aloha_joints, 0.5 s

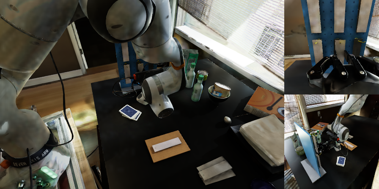R joints -18 48 19 -121 95 106 13, 536 263 147, 23 97 0, 97 -23 0, 31. Camera 160 -400 626, 37 66 -65, 86 -51 -2
[-0.313, 0.830, 0.329, -2.105, 1.659, 1.848, 0.221, 0.35]

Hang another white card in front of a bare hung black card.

[-0.290, 0.845, 0.349, -2.088, 1.690, 1.868, 0.218, 0.00]
